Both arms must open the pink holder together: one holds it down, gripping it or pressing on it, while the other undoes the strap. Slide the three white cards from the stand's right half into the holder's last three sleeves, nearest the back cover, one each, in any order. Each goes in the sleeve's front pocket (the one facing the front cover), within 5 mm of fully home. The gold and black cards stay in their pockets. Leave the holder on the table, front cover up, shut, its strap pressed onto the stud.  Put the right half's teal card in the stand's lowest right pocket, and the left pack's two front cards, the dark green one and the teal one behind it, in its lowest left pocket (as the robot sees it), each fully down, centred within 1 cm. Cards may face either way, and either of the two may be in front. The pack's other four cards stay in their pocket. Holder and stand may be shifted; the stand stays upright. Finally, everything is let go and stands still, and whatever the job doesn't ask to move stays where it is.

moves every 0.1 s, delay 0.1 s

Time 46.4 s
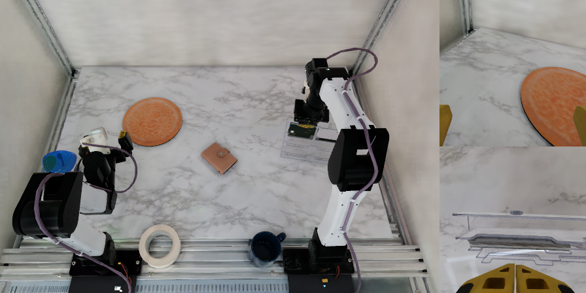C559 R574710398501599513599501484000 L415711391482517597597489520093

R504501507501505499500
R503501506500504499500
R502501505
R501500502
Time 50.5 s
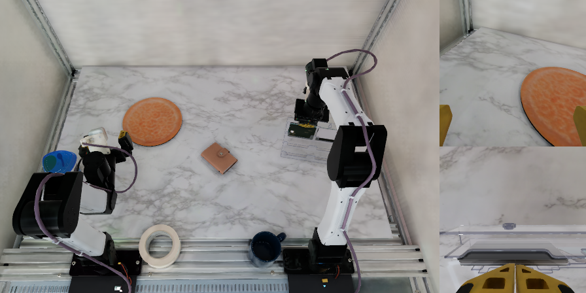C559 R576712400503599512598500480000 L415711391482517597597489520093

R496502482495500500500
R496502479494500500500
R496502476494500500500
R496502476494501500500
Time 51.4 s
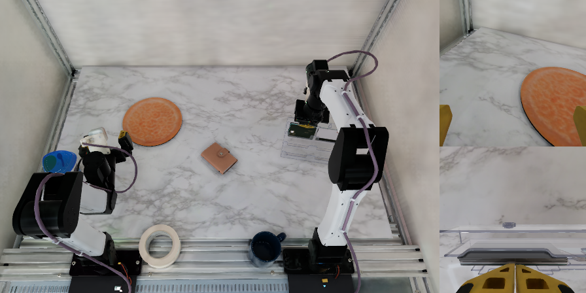C559 R576712400503599515598500480000 L415711391482517597597489520093

R497502478492500500500
R497502479492500500500
R497502479492501500500
R497502478493501500500
R497502477493501500500
R496501477493500500500
R496501478493501500500
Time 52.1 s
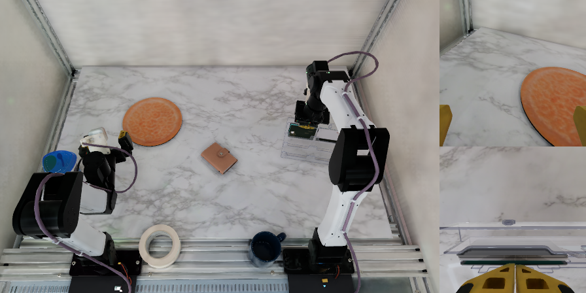C559 R576712399503599514598500480000 L415711391482517597597489520093

R496501480493501500500
R496501480493501500500
R496501480493501500500
R496501480493501500500
R496501480493500500500
R496501480493500500500
R496501480493501500500
R496501480493501500500
R496501480493501500500
R496501480493501500500
R496501479493500500500
R496500478493501500500
R496500477492501500500
R496499477492501500500
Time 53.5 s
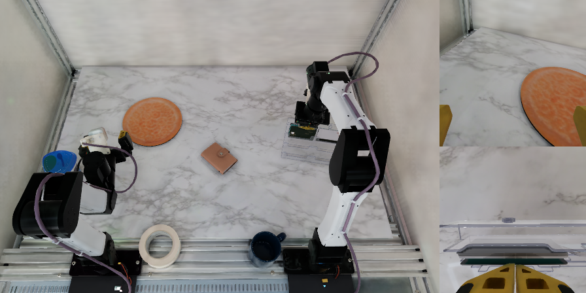C559 R576712398503599514598500480000 L415711391482517597597489520093

R495499478492501500500
R495498478493501500500
R496498478493501500500
R496498478493501500500
R496497478493501500500
R496497478493501500500
R500500500500500500500
hold
hold
hold
R498500499
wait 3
R499500496
R498500492
R498499488499500500500
R497499485
R497498482496500500500
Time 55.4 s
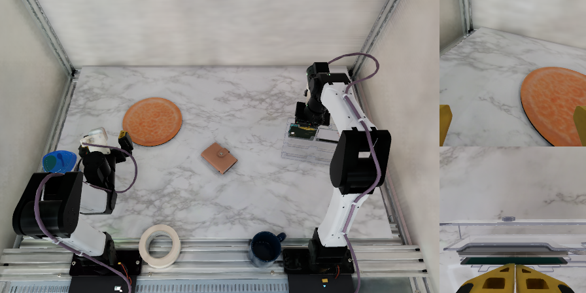C559 R576712398503599516598501480000 L415711391482517597597489520093

R496498480495500500500
R496498480495500500500
R496498478495500500500
R496498477495500500500
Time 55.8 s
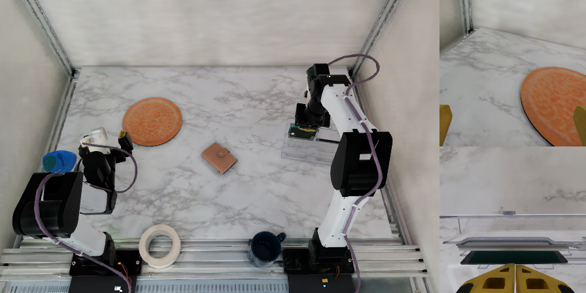C559 R575712396502599516598501480000 L415711391482517597597489520093

R496498478495500500500
R496498481495501500500
R496497485496501500500
R496492495
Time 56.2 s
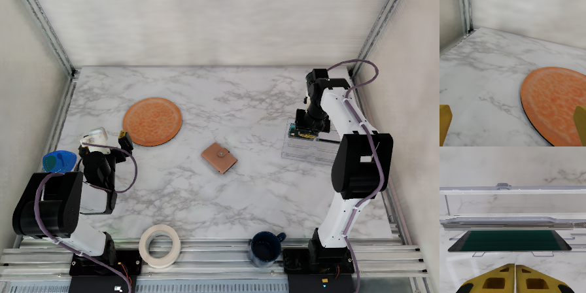C559 R575714391503599510598499481000 L415711391482517597597489520093

R496492500
R500500500500500500500
R500500500
hold
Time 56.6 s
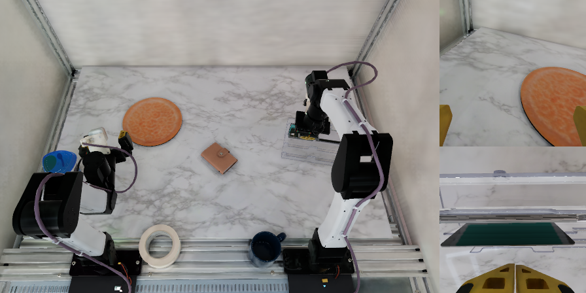C559 R575715389503600508598499480000 L415711391482517597597489520093

R500498502
R500497503
R500496503
R500496503
R500496503
R500496503
R500496503
R499497503
R499496503
R500497503
R500497503
R500497503
R500497503
R500497503
R500497503
R500497502
R500497502
R500497502
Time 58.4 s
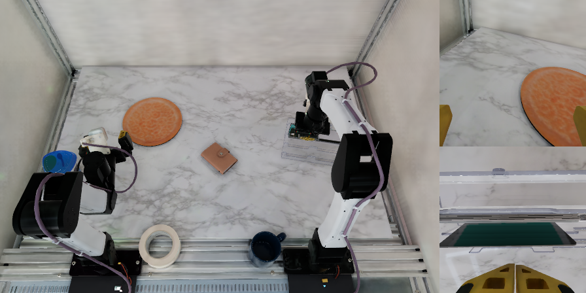C559 R575715389503600508598499480000 L415711391482517597597489520093

R500498501
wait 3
R499490500502500500500
R498480501505500500500
R499480509505500500500
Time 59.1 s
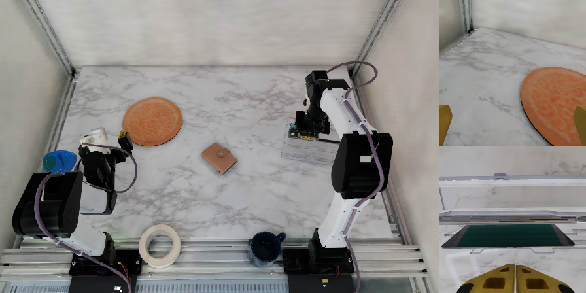C559 R575714390503600509598499480000 L415711391482517597597489520093

R500483514504500500500
R500492514
R501503508496500500500
R501513504493500500500
